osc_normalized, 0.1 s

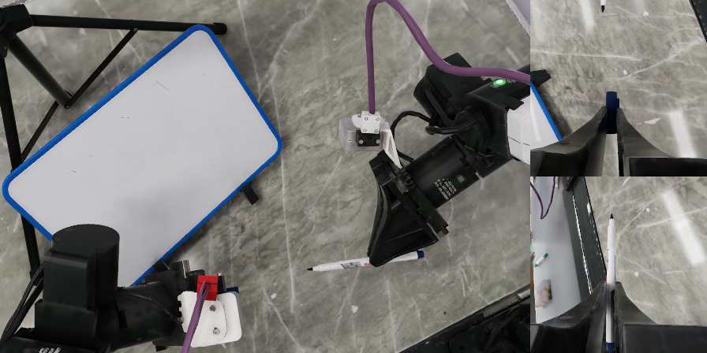R 175 -160 109, -10 91 -40, 64 -25 -73, 9. L 207 24 98, -16 -83 -53, -96 26 -11, 12. Camera 143 -4 755, 25 -12 -96, -44 -90 0

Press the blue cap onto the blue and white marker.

[0.003, 0.042, -0.002, 0.007, 0.004, 0.009, 1.00, 0.000, -0.017, 0.005, 0.001, -0.009, -0.004, 1.00]
